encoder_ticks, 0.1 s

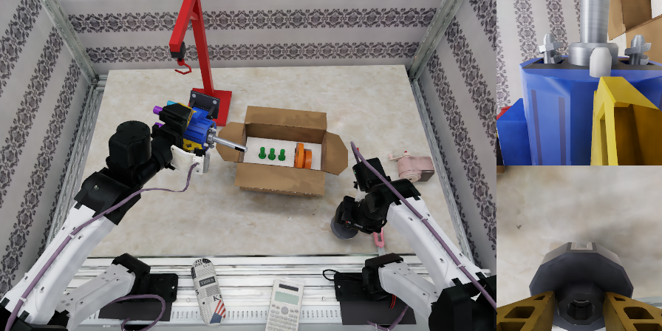R joints 13 57 36 -61 -8 30, 151 -245 75, 12 16 -98, -27 -94 -19, 32. L joints -25 52 55 -24 1 90, 284 150 318, 82 -45 -35, -31 17 -94, 86. Camera -169 3 956, 49 2 -87, 0 -100 -2
2199,2692,2461,1354,1955,2389,32,1761,2638,2679,1772,2063,3072,86

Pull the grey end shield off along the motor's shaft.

2238,2762,2481,1359,2029,2511,21,1758,2638,2679,1775,2065,3072,46
